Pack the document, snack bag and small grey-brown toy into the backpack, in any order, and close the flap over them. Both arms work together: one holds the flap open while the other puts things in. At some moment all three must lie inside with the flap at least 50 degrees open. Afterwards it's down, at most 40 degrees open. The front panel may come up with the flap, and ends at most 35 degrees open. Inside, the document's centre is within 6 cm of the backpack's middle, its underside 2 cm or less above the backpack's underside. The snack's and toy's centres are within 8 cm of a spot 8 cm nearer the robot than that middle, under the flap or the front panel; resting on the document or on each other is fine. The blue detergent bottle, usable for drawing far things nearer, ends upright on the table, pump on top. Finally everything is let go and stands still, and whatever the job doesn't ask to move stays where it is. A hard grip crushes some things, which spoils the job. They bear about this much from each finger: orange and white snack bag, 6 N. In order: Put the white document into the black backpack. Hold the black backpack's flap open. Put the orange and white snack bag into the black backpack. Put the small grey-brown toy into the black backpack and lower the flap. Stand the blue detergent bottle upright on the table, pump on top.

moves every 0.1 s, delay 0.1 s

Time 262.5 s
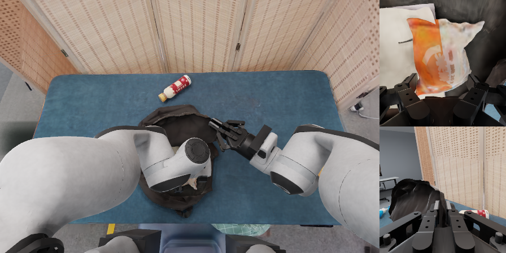C566 R514656322422504562562512578010e556549224 L479706287474597499501499400076e442553241

L502504502
L502502502
hold
hold
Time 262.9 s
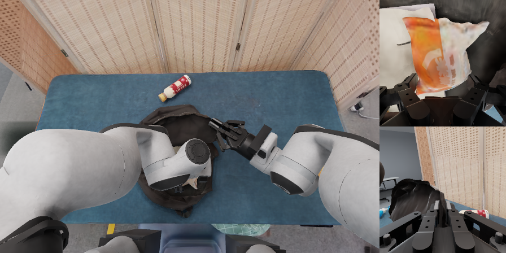C566 R514656322422504562562512578010e556549224 L479708287474597499501499400076e442554244

hold
hold
hold
hold
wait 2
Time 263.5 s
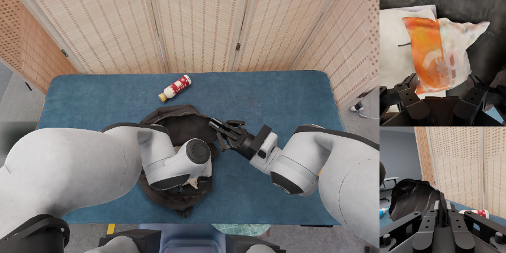C566 R514656322422504562562512578010e556549224 L480708288474597499501499400076e442554245

L500500500500501500509
L500500500500501500509
L499500500500500500506
hold
hold
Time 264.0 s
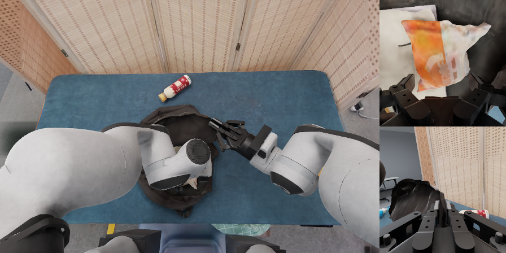C566 R514656322422504562562512578010e556549224 L480708288474597500500500400085e442554245

hold
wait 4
L497495500
L494491499
L487478498
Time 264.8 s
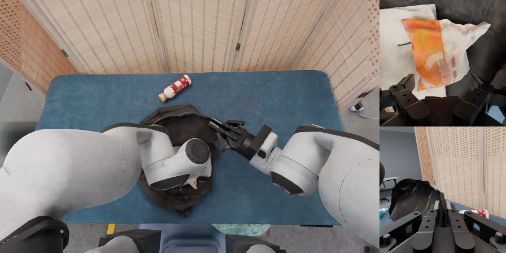C566 R514656322422504562562512578010e556549224 L479707288474597499500499400085e442553241

L483470496
L479457494
L478451490
L471453490499495499500
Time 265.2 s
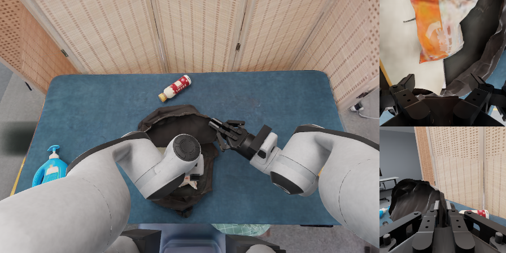C566 R514656322422504562562512578010e556549224 L472694286474596500500500400085e443549219

L464460492499491499500
L454471496497487498500
L451474497498484498500
L447479499498482498500
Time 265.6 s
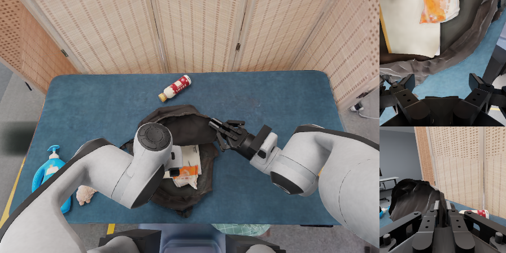C566 R514656322422504562562512578010e556549224 L458679284475597496513499401085e440551194

L447483501498481499500
L446492504498478499500
L445496508499475499500
L445504510500472499500
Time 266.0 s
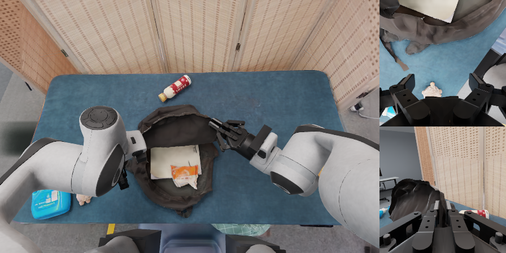C566 R514656322422504562562512578010e556549224 L433672284482597485548496412085e441553189

L445509513499470500500
L448516509499473500500
L450518505499476500500
L457524493500483500500
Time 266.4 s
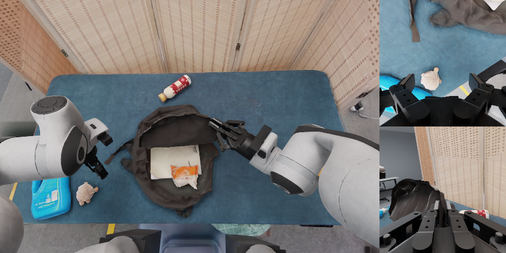C566 R514656322422504562562512578010e556549224 L412676288490597479577494436085e442550203

L461528486500489500500
L468535476501494500500
L470538470
L478531474
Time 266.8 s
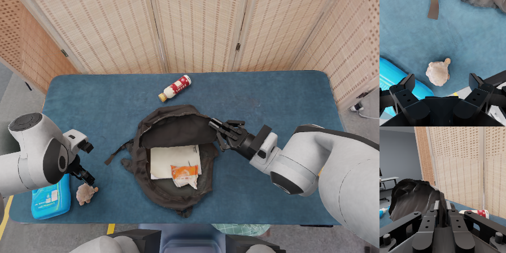C566 R514656322422504562562512578010e556549224 L395690280494597478588494453085e435548215

L483522482
L491508495
L497502499
hold
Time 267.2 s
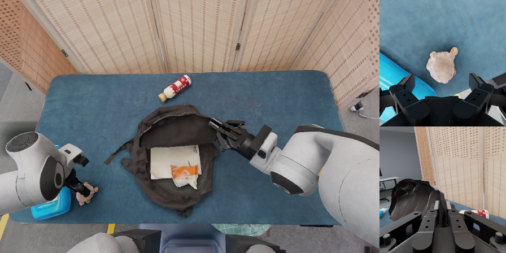C566 R514656322422504562562512578010e556549224 L389697274494597478588494453085e430548220

hold
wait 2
L500504499
L499509497
L499521495
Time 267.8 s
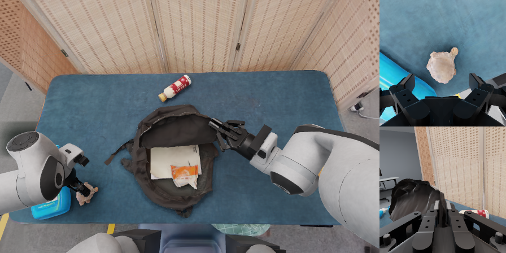C566 R514656322422504562562512578010e556549224 L389698273494597478588495453085e429548221

L498528493500498500500
L498528494
L498523496
L497515499500500500460
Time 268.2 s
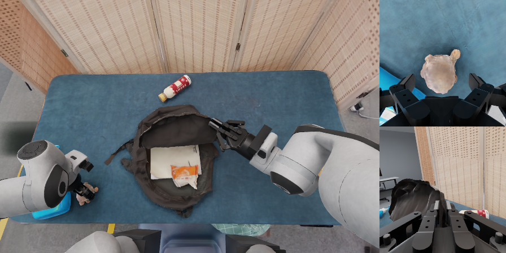C566 R514656322422504562562512578010e556549224 L389708271494597477589494454085e422550230

L498510499500500500460
L499504500501500500460
L500502500501500500460
L500501499500500500460
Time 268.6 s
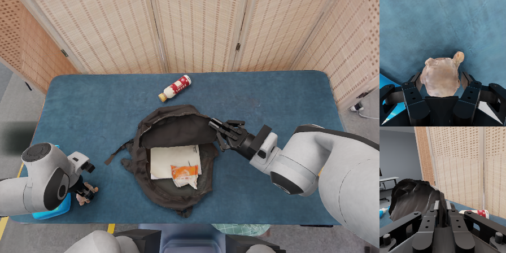C566 R514656322422504562562512578010e556549224 L388711271494597478589495454057e417551234

L500501499500500500460
L500501499500500500460
L500501500500500500460
L501492502500500500460
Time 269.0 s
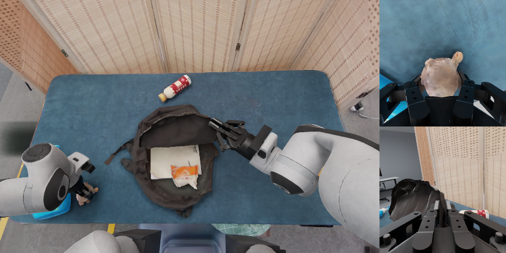C566 R514656322422504562562512578010e556549224 L389711270494597478589495454047e418551233

L502484504500500500460
L504467507
L506458508
L506464507
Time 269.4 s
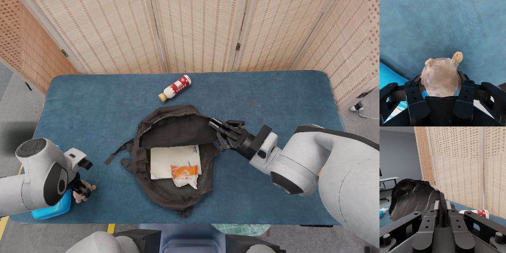C566 R514656322422504562562512578010e556549224 L389702273493597478589495454047e425549226

L505476504
L503492502
L502497501
hold
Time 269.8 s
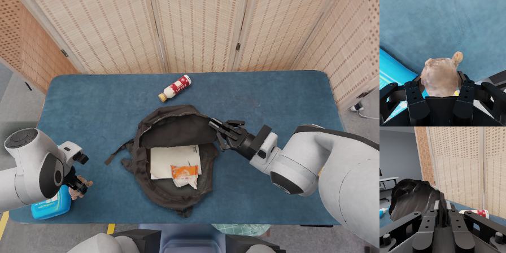C566 R514656322422504562562512578010e556549224 L390694274493597478589495454047e433548217

hold
hold
hold
hold
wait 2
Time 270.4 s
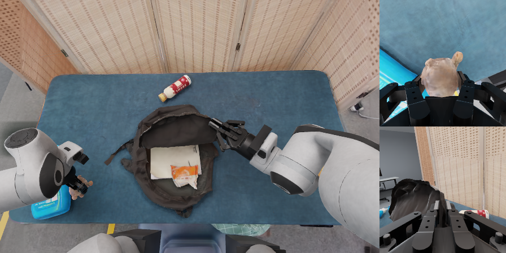C566 R514656322422504562562512578010e556549224 L390694274494597477589495454047e434548216

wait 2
L504490508500505500490
L509481515500510501490
L518465526500517503490
L525457531499523503490
L536461525500520503490
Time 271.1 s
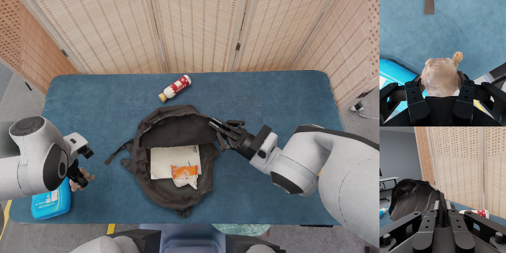C566 R514656322422504562562512578010e556549224 L396684282487597480577497436047e438549209

L542471515500516502490
L553487500499512502490
L560492494499509501490
L564495491500508502490
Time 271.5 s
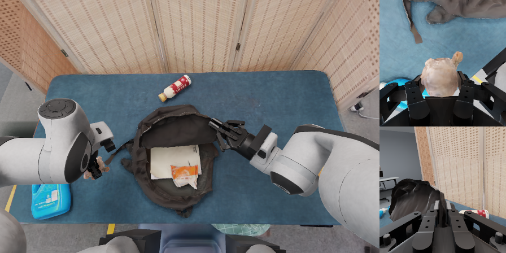C566 R514656322422504562562512578010e556549224 L415673287480596483560498420047e443551196

L563496491501507502490
L559504494502506502490
L555512497504505502490
L548525502506503502490
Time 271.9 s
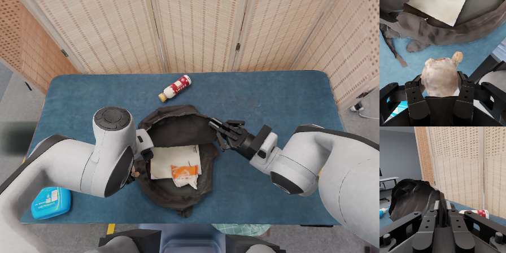C566 R514656322422504562562512578010e556549224 L442673284476596488551502414047e442553189

L544534504508501502490
L535540508507501502490
L527539510505501502490
L515538514503500501490
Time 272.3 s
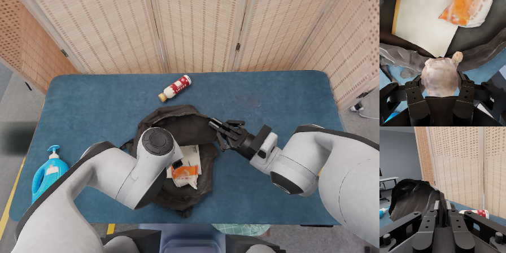C566 R514656322422504562562512578010e556549224 L459686285473596498548512413047e444551200

L509537515
L503532512
L504526510
L503516507
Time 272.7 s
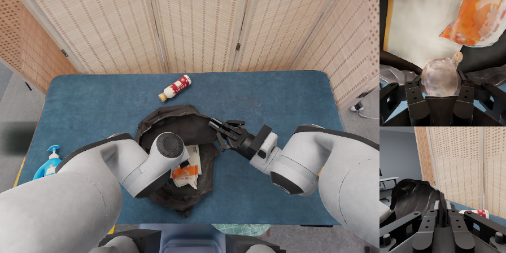C566 R514656322422504562562512578010e556549224 L462700289473596499548513413047e444549224

L503510505
L502504502
L502501501
L502501501
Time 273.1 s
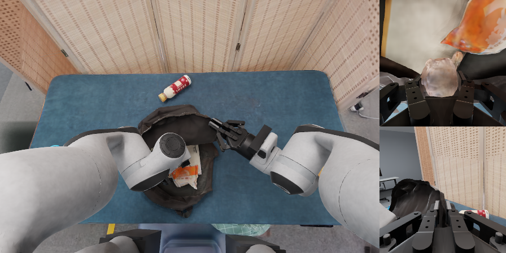C566 R514656322422504562562512578010e556549224 L462704291472596500548514413047e440550234

L502500501
L502500501
L502501501
hold
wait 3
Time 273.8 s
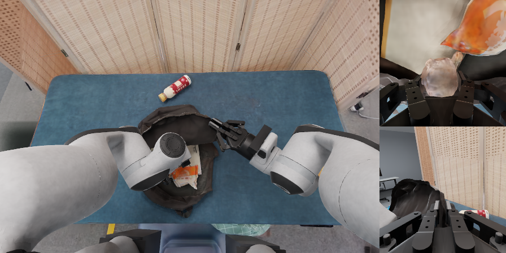C566 R514656322422504562562512578010e556549224 L462704291473596500548513413047e440550234

hold
L500500500500500500522
L500500500500500500522
L500500500500500500522
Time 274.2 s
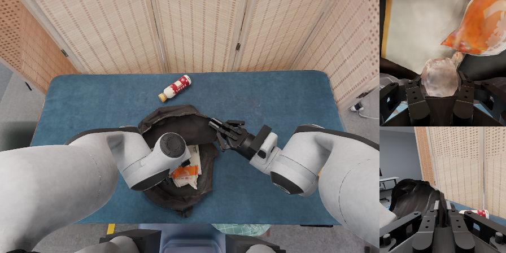C566 R514656322422504562562512578010e556549224 L462704291472596500548514413050e440550234

L500500500500500500514
L500500500500500500505
hold
hold
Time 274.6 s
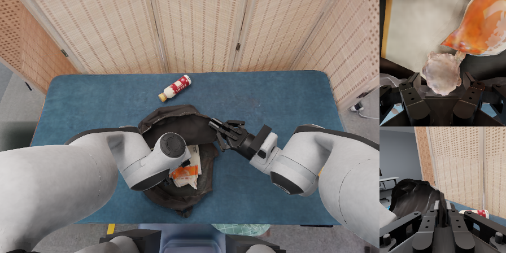C566 R514656322422504562562512578010e556549224 L462704291472596500548514413068e440550233

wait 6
L500499500
L500498500
L499491498
L498484497
L495470491
L494461486
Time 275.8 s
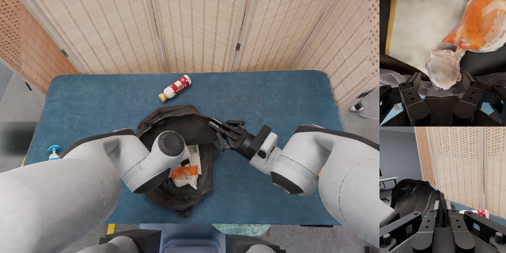C566 R514656322422504562562512578010e556549224 L462699291473596500548513413068e443550224

L484454484499499499500
L475455484498498499500
L458467489495495497500
L448476494493493497500
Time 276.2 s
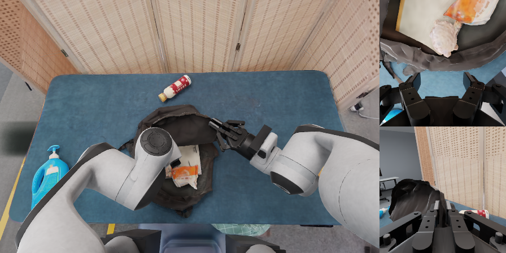C566 R514656322422504562562512578010e556549224 L453682285472596498550512415068e446552195

L443484499492491496500
L444483503493490497500
L446487507494488499500
L445491510494485499500
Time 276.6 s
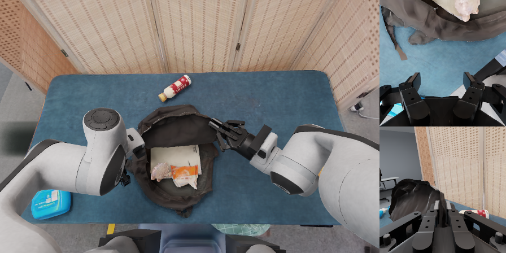C566 R514656322422504562562512578010e556549224 L430674284478596484563502423068e445553193

L446500517494482500500
L445503521494480500500
L447505524494479501500
L447505524495478502500
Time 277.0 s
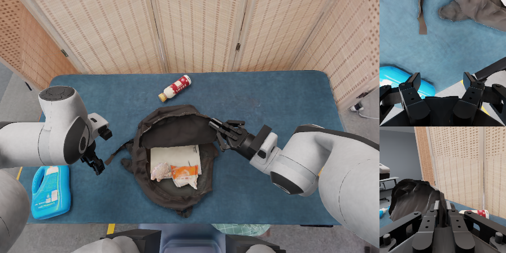C566 R514656322422504562562512578010e556549224 L406675291484594471583496444068e440549212

L446505524495478502500
L447505524495478502500
L446505524494478501500
L446504525495478501500
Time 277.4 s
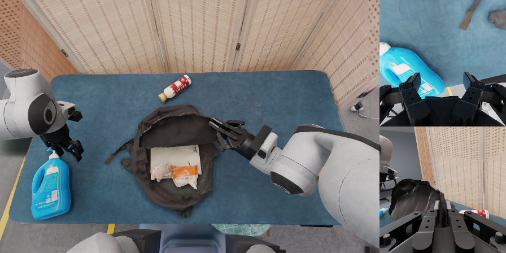C566 R514656322422504562562512578010e556549224 L383677300494592460597496476068e424550234

L447504524495478501500
L447504524495478502500
L449507523494479501500
L450509524495479501500
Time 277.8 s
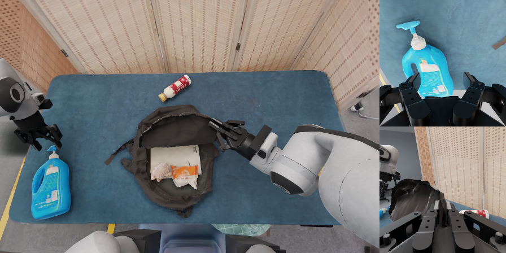C566 R514656322422504562562512578010e556549224 L360680309506589454599498510068e406559249

L465523517497485500500
L479536510498492500500
L497539503499497500500
L499532502
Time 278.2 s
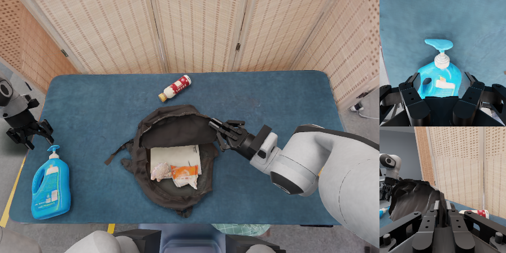C566 R514656322422504562562512578010e556549224 L347692315514586452596500529068e394572260

L499511500
hold
L500497501
L501498501
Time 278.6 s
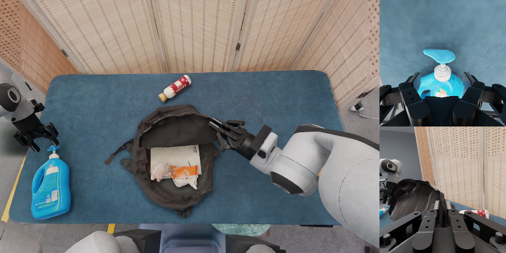C566 R514656322422504562562512578010e556549224 L346698315514587452596500529068e392575263

hold
hold
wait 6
R500507494501500500491 L501504497
R501514489503500500491 L501508494
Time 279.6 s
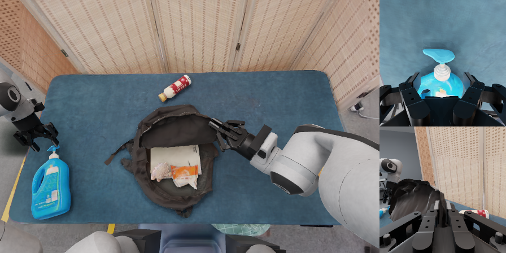C566 R514656321421504562562511578010e557550225 L347698315514587452596500529068e392574263

R503526481505500501491 L502516489
R504532479506500501491 L503522486
R504532482506500501540 L503522487
R503527486506500501540 L502519490
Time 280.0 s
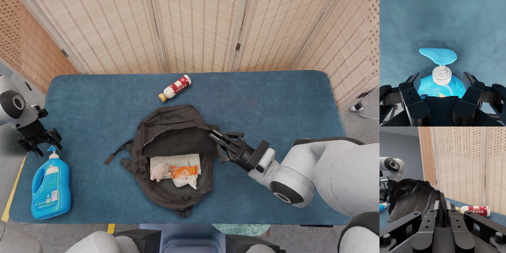C566 R515667314422499562562506578011e560553237 L348704310515586452596500529068e392575263

R502518492505499500538 L500511495500501500460
R502513495503499500530 L500508497500500500460
R502506495504497497522 L499504499500500500460
R501505493505495495513 L499503500500500501460
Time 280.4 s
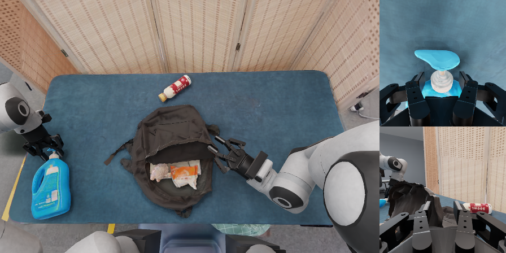C566 R515675310420495560560501580041e564559250 L349708308515586452596499529049e391575263

R501505486509490492505 L499501500500500501460
R501506481513487488500 L499501500500500501466
R502506478515484486500 L499501500500500500467
R502506477516483485500 L499501500500500500467
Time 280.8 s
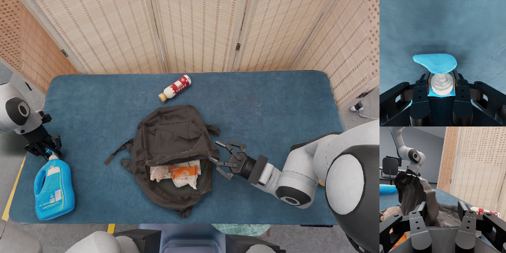C566 R515677303411498546546480587050e565560251 L349709308515586452596500529033e391575263

R501507477516482484500 L499493500503500501467
R501510478515483484500 L499485501506500502490
R500512479515483484500 L500470501511501503490
R500513481516483484500 L502462501514502503490
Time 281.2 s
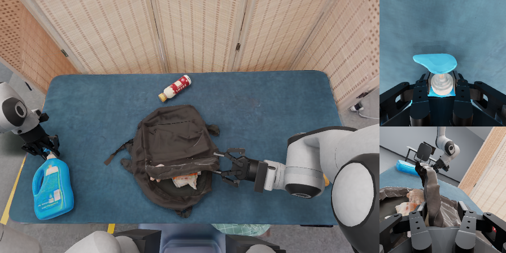C566 R515680293403511522514452586050e564558247 L348705308512590457596501529033e394571259

R501515483516483484500 L503457502519506502490
R500516484515483485500 L502456505522510502490
R507511488512487488500 L501454509524512502490
R514506492509490490500 L502453510525514502490
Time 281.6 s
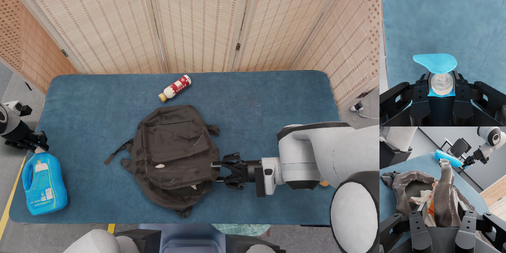C566 R515686285404529502481434572050e562555243 L347686311505599484598498517033e405557244

R528494497505496495500 L502453511526515501490
R535485499 L502455510526516501490
R536471501 L501461512525517499490
R532461501 L501466514525517497490
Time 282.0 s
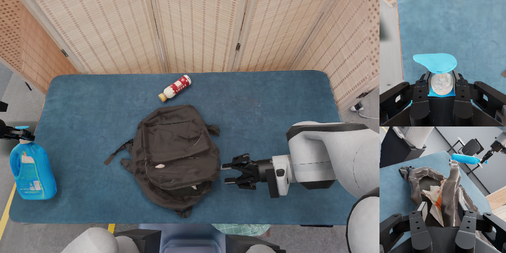C566 R526683284406535499473430567050e563553236 L347666316503598520600499493033e418550230

R520462502 L500473514524518495490
R514471500 L500475514524519494490
R506489499 L501478516523520493490
R502498500 L499481517523520492490
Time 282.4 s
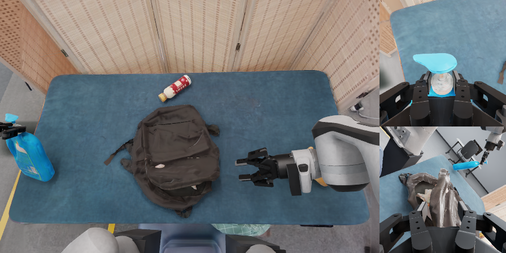C566 R534670284406535499473431567050e564549223 L347655321518585550594500466033e419549226

L498488516521519490490
L498490516521519488490
L499492515520520487490
L498492515520519487490
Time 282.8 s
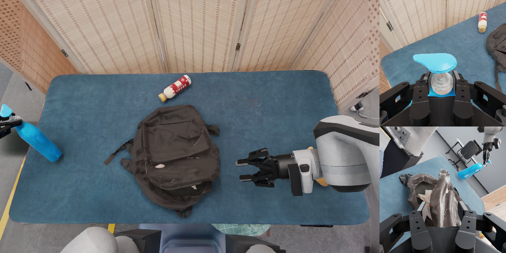C566 R535670284406535498473431567050e564549223 L348650327546562563580501440033e408553232

L497500510514512491490
L497507506508505494490
L501508503503502498490
L501505502
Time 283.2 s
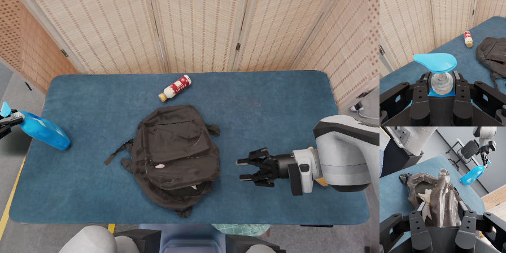C566 R535670284406535499473431567050e564549223 L347653330562545564571503429033e396559238

L499503502
L500504502
L500503502
L500502502
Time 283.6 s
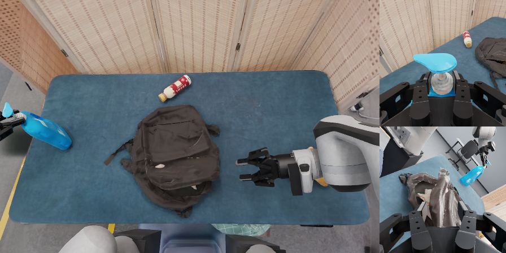C566 R535670284406535499473431567050e564549223 L347654330563545564570503429033e395560239

L500502502
L500502502
L500502502
L500502502
L500502502
L500502502
L500502502501500500540
L500502502501500500540
L500502501501500500540
L500500501501500500531
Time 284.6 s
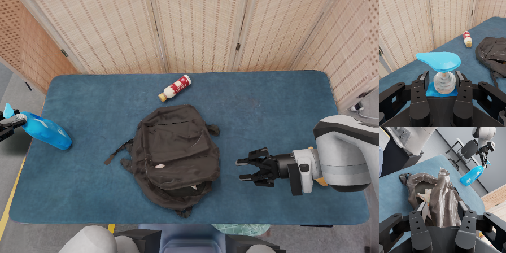C566 R535670284406535499473431567050e564549223 L347654330563544564570503429046e394560239

L499498501500500500521
L500498500500500500512
hold
hold
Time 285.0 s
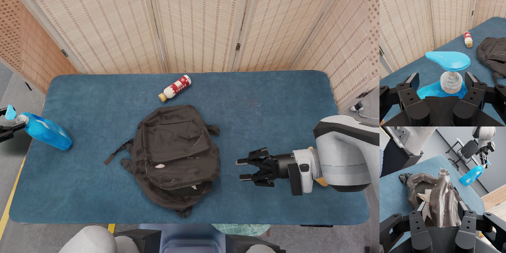C566 R535670284406535499473431567050e564549223 L347654330563544564570504429072e394560239

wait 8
L496499496
L492498493
L484495485
L479493480
